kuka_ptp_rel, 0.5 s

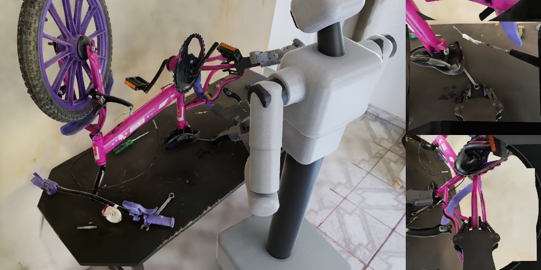R joints 10 14 -30 -126 -41 15 50, 400 85 289, 55 79 -26, 57 -14 81, 18. L joints 30 17 27 -125 -36 28 57, 314 185 15, 70 20 -68, 27 -96 0, 36. Camera -570 784 1012, 63 -39 -67, -52 -85 0

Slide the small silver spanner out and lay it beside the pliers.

R: PTP_REL {A1 -0.35, A2 -0.57, A3 0.13, A4 -0.05, A5 -0.66, A6 -0.19, A7 0.18}
R: GRIP(0.0)
L: PTP_REL {A1 -0.82, A2 -0.40, A3 -0.61, A4 -0.20, A5 -0.85, A6 1.30, A7 0.13}
L: GRIP(25.3)
